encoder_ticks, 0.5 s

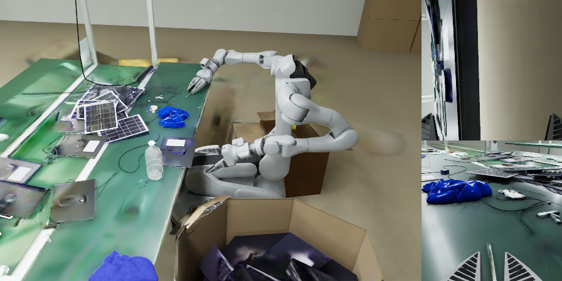R joints -79 -78 -9 -70 60 3 77, 526 -359 22, 45 82 -34, 88 -48 0, 22. L joints 154 -15 -14 -164 81 -18 -26, 359 263 -24, 92 1 -38, -38 1 -92, 119. Camera 129 1623 1037, 11 -82 -56, -99 -14 0
1148,1160,1944,1246,2734,2088,2923,22,3804,1883,1888,177,2974,1847,1751,119

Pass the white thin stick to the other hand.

1166,1181,1928,1259,2717,2096,2927,22,3804,1883,1888,177,2974,1847,1751,119
